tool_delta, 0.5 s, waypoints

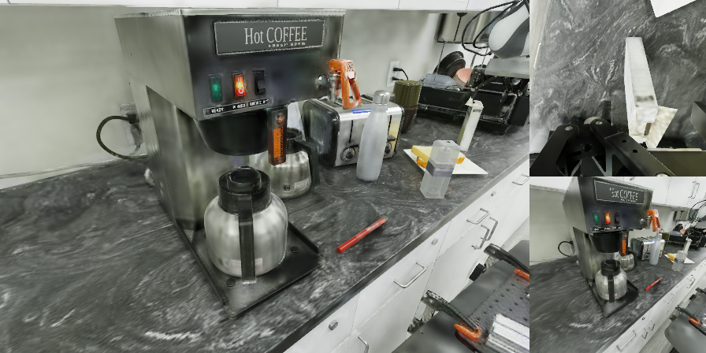R 709 221 900, 17 89 42, -89 -5 46, 74. Camera 428, -1 48 88, 100 2 0

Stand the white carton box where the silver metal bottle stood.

R499501500500500499501
